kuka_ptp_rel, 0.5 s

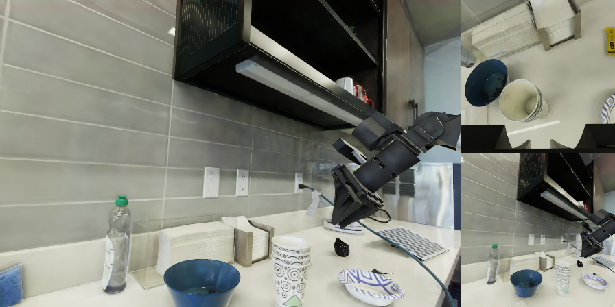R joints 9 99 112 -56 -1 24, 428 91 212, 72 14 -68, -11 -94 -31, 25. Camera 166 585 311, 81 -58 7, -58 -81 6

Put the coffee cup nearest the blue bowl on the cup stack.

PTP_REL {A1 0.01, A2 0.06, A3 0.15, A4 -0.03, A5 0.00, A6 0.00}
GRIP(25.1)
